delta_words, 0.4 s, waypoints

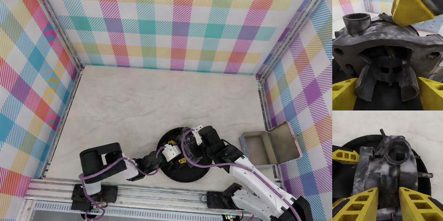R 142 867 305, -33 81 48, 86 5 51, 26. L 75 933 287, 81 32 48, 51 2 -86, 75. Camera 1000, 1 88 48, 100 -1 0

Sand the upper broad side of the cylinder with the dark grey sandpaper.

R right 6 up 16 near 9 tipnear 3 tipright 2 close 5 L right 0 close 5
